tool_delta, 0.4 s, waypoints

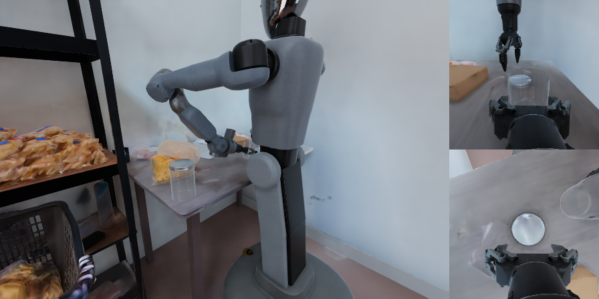R 233 336 1254, 0 100 -1, -90 0 -44, 102. L 161 355 1102, 67 34 67, 71 0 -71, 87. Camera 397, 0 30 95, 100 0 0

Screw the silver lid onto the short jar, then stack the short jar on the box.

R528500528500500500501 L500500500500500500478
